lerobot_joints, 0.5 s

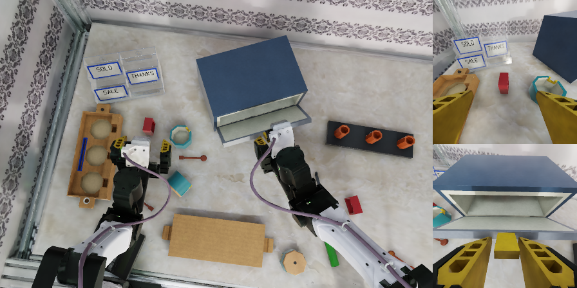R joints 37 108 63 12 11 8, 430 -22 102, 77 33 -55, 40 -92 1, 38. L joints -5 92 20 51 -8 0, 384 298 78, 93 7 -37, 5 -100 -7, 93. Camera 188 83 946, 24 3 -97, 13 -99 0
{"right_j1.pos": 37.2, "right_j2.pos": 108.4, "right_j3.pos": 62.6, "right_j4.pos": 11.6, "right_j5.pos": 10.7, "right_j6.pos": 7.8, "right_grip.pos": 41, "left_j1.pos": -5.1, "left_j2.pos": 92.3, "left_j3.pos": 19.8, "left_j4.pos": 50.8, "left_j5.pos": -8.0, "left_j6.pos": 0.5, "left_grip.pos": 100}

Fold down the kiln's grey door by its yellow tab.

{"right_j1.pos": 35.7, "right_j2.pos": 112.9, "right_j3.pos": 87.8, "right_j4.pos": -22.7, "right_j5.pos": 7.4, "right_j6.pos": 8.8, "right_grip.pos": 41, "left_j1.pos": -5.1, "left_j2.pos": 92.3, "left_j3.pos": 19.8, "left_j4.pos": 50.8, "left_j5.pos": -8.0, "left_j6.pos": 0.5, "left_grip.pos": 100}
